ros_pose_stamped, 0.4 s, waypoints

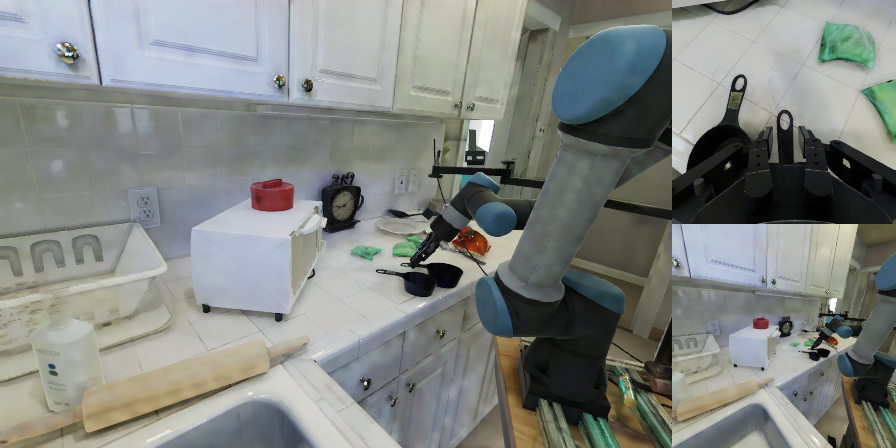R 367 -178 59, 52 5 -85, 9 -100 0, 31. Camera 232 743 440, 38 -88 -30, -91 -41 5
pose: {position: {x: 0.3674, y: -0.1785, z: 0.0591}, orientation: {x: -0.962, y: -0.041, z: -0.271, w: 0.012}}
gripper: {position: 0.0308}

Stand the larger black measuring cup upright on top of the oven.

pose: {position: {x: 0.3720, y: -0.1779, z: 0.0510}, orientation: {x: -0.962, y: -0.042, z: -0.269, w: 0.012}}
gripper: {position: 0.0307}
